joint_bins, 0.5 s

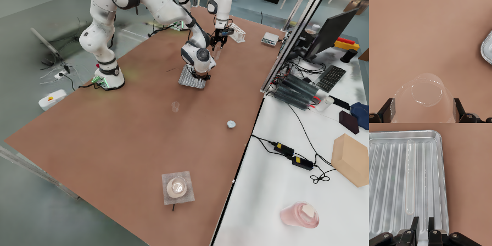R joints 17 29 2 -112 45 134 -120, 546 -230 72, -13 50 -85, 96 26 1, 17. L joints -66 29 29 -110 -21 140 12, 520 127 122, 8 -7 -99, -59 -81 1, 75. Camera 854 -1157 853, -23 55 -81, 88 47 7

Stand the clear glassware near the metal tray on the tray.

117 107 118 111 135 129 138 46 119 141 120 152 131 117 109 101
